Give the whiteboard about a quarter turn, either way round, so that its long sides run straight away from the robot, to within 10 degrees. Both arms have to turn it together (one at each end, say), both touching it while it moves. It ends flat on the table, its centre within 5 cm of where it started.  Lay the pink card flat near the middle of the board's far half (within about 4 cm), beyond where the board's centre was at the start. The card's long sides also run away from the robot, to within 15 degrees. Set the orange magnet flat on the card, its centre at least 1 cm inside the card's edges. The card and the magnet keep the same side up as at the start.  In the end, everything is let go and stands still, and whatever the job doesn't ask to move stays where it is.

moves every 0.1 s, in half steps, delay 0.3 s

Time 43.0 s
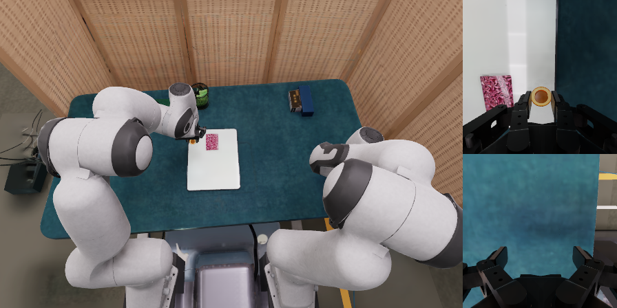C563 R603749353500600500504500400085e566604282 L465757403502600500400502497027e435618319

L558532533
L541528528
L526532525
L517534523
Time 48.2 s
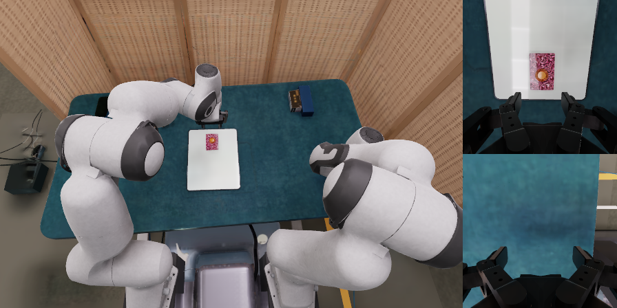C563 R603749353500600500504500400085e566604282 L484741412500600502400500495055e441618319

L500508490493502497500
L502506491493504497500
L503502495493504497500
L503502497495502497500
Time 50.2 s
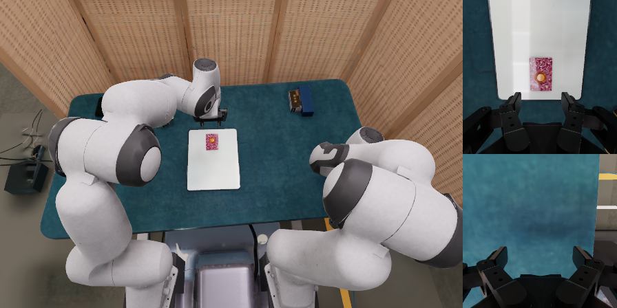C563 R603749353500600500504500400085e566604282 L483737410501600500400501496055e440616316

hold
hold
hold
hold
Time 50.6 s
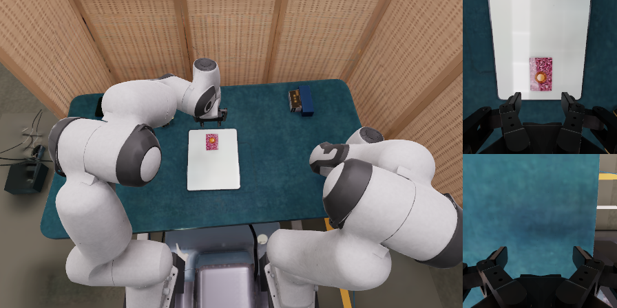C563 R603749353500600500504500400085e566604282 L483737410501600500400501496055e440616316

hold
hold
hold
hold
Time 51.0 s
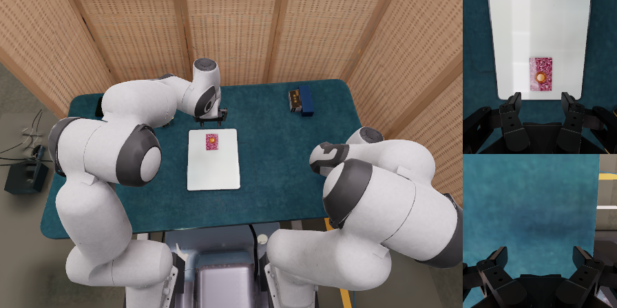C563 R603749353500600500504500400085e566604282 L483737410501600500400501496055e440616316

done
